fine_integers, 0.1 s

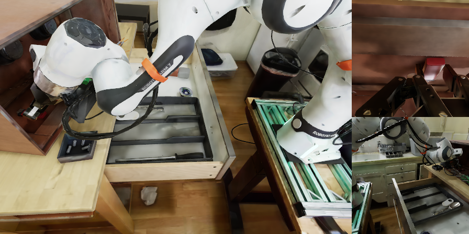R 892 40 24, 69 -4 -72, 6 100 0, 35. Camera 494 381 414, -3 -67 -74, -100 -2 6
89213,3993,2427,717,23768,-308,3539

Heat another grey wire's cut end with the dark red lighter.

89312,4007,2393,724,23768,-318,0
